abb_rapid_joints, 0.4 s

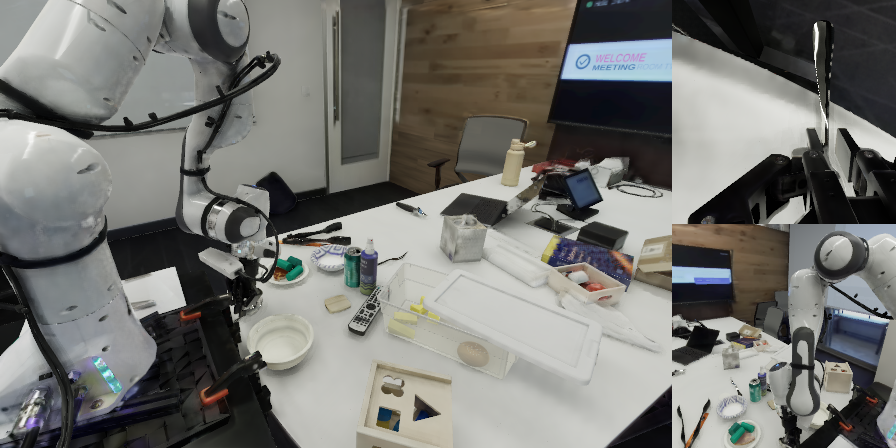R joints 28 43 6 -142 -3 170 16, 262 218 30, -26 -9 -96, -34 94 0, 18. Camera 124 -517 628, 47 77 -43, 85 -52 -1
MoveAbsJ [28.3,43.5,6.1,-142.3,-3.3,169.7,15.7], vmax, fine, tool0;
g_MoveTo 17.8;

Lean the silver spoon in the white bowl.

MoveAbsJ [28.4,46.2,6.0,-140.2,-3.1,170.5,15.9], vmax, fine, tool0;
g_MoveTo 17.6;
